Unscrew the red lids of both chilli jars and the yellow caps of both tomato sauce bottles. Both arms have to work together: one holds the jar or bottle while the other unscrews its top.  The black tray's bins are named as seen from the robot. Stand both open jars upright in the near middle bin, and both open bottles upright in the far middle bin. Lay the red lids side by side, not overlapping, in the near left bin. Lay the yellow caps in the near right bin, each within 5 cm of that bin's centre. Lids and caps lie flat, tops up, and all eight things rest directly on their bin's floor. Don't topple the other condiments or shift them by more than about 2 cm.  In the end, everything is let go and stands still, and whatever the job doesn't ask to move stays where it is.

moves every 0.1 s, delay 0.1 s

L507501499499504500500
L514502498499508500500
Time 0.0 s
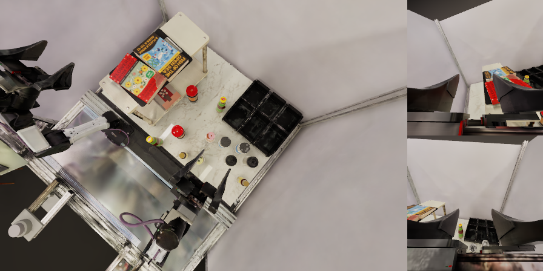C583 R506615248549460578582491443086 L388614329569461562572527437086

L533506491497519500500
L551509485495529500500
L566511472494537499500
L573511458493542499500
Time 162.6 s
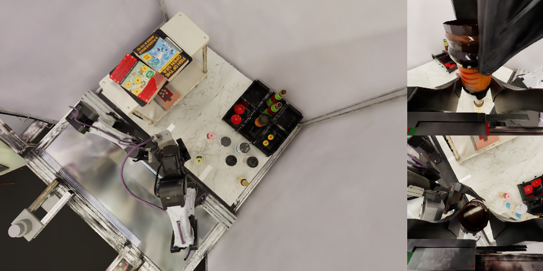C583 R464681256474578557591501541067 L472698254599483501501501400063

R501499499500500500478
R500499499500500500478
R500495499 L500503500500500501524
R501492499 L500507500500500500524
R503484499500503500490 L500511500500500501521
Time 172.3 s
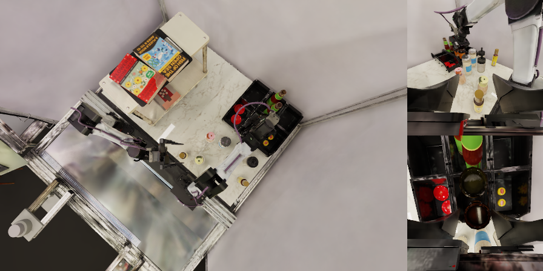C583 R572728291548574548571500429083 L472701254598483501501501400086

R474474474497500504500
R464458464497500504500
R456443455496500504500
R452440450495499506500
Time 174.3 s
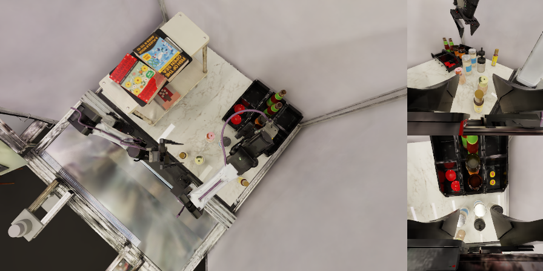C583 R554696271545577546571500429083 L472701254598483501501501400086

hold
hold
hold
hold
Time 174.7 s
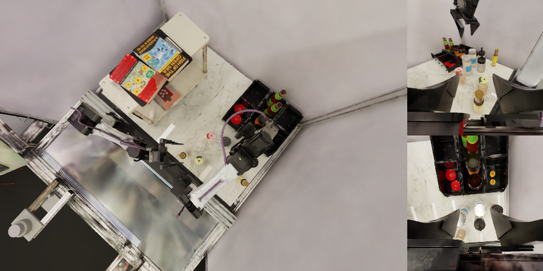C583 R554695271545577546571500429083 L472701254598483501501501400086

hold
hold
hold
hold
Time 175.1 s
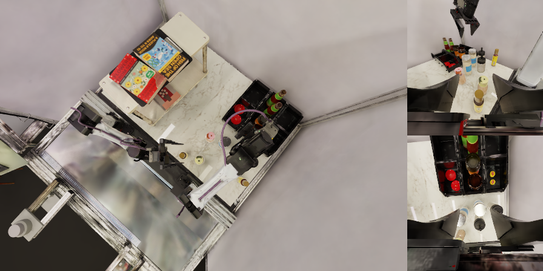C583 R554695271545577546571500429083 L472701254598483501501501400086

hold
hold
hold
hold
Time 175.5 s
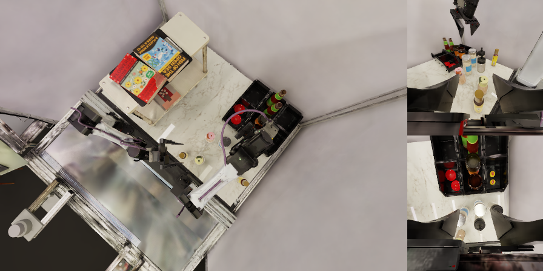C583 R554695271545577546571500429083 L472701254598483501501501400086

done
